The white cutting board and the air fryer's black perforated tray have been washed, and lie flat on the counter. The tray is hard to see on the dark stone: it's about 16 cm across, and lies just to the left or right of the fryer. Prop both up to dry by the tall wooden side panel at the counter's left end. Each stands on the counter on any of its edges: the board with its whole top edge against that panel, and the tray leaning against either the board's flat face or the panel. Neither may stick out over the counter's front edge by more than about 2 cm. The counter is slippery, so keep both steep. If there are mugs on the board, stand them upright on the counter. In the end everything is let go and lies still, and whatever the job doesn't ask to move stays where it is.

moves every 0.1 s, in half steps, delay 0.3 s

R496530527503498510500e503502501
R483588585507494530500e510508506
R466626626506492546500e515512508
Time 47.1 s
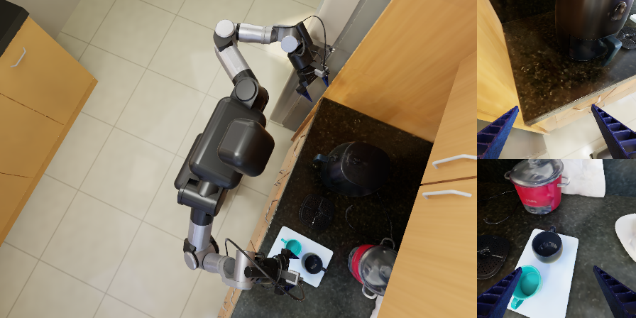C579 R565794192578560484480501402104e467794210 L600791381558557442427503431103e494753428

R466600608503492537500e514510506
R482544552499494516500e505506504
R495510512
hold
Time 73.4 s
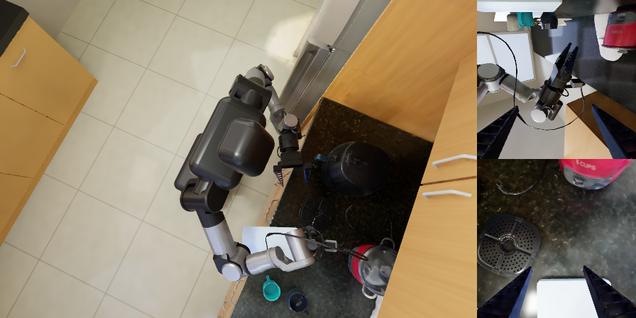C579 R589810219548588498495500400075e503774205 L565800276505491401600505505103e532805406

L425498460501524540500e527508475
L429500467503522537500e526508475
L435500475503520532500e523506479
L440500479504520529500e521504480
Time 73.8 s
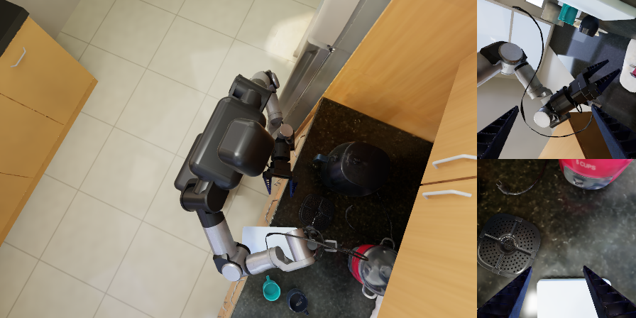C579 R589810219548588498495500400075e503774205 L548798266490488401591539486103e538807400

L448502482504516525500e518504482
L458502488505512518500e515502485
L464504492504510516500e511502490
L475500495503508510500e509502491
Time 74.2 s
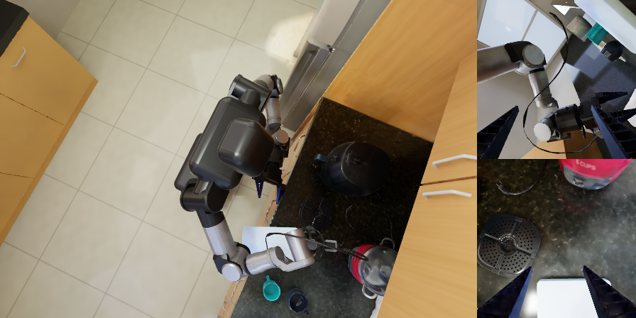C579 R589810219548588498495500400075e503774205 L535798261479487403576560475103e543808396

L485502497503506505500e506502495
L495498498e503500496
hold
hold
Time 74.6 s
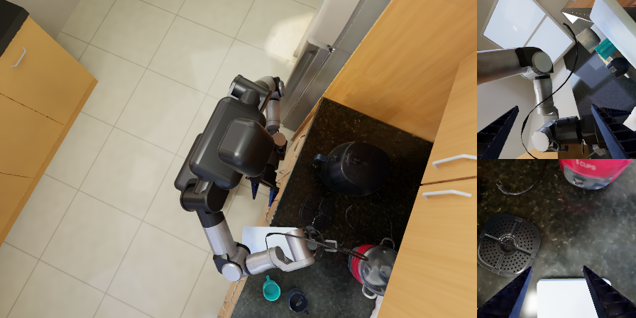C579 R589810219548588498495500400075e503774205 L529799260474488404568568473103e545808394

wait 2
L500502496501500502500e496504497
L503512489504498507500e496506493
L510528479508494512500e500506487
L512544471514494518500e505508479
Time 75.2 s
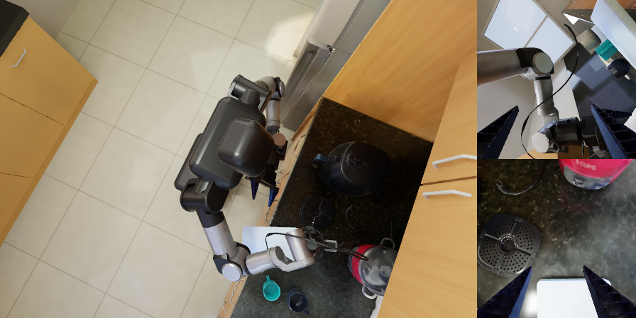C579 R589810219548588498495500400075e503774205 L529799259473488404568568472103e545809393

L513554464516494521500e508510471
L514564457519490524500e507512465
L512572453521488527500e507512458
L508572451519488528500e507514453
